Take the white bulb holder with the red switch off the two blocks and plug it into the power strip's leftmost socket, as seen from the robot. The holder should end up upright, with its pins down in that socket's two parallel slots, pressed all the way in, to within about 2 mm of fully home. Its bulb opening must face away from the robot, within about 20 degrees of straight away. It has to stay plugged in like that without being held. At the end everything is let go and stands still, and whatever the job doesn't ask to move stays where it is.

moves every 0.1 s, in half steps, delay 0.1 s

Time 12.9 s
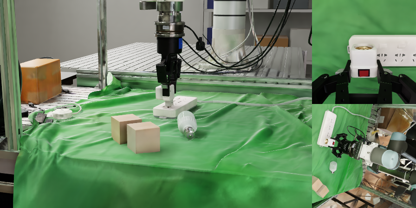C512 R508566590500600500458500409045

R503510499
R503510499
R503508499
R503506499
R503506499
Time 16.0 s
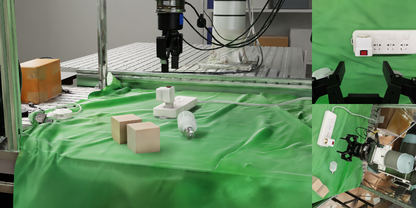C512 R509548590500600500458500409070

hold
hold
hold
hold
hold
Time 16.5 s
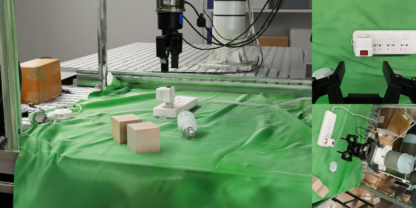C512 R508548590500600500458500409070

hold
hold
hold
hold
hold
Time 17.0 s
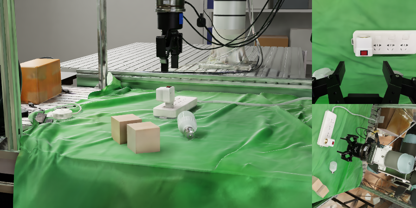C512 R508548590500600500458500409070

hold
hold
hold
hold
hold
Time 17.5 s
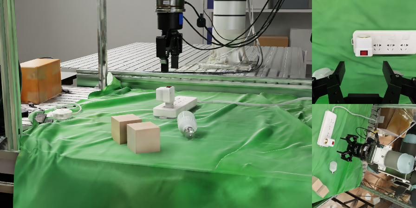C512 R508548590500600500458500409070

done
